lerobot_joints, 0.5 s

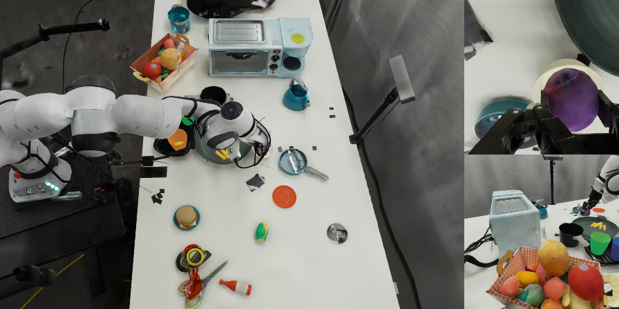R joints -29 59 19 -79 -25 157 5, 795 -172 56, 39 -2 -92, 7 100 1, 52. Camera 447 -711 1207, 17 42 -89, 93 -36 1
{"j1.pos": -28.7, "j2.pos": 58.9, "j3.pos": 19.4, "j4.pos": -78.8, "j5.pos": -25.3, "j6.pos": 157.3, "j7.pos": 4.7, "grip.pos": 59}

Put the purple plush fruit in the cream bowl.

{"j1.pos": -28.2, "j2.pos": 60.4, "j3.pos": 18.9, "j4.pos": -77.1, "j5.pos": -26.4, "j6.pos": 158.4, "j7.pos": 6.0, "grip.pos": 15}
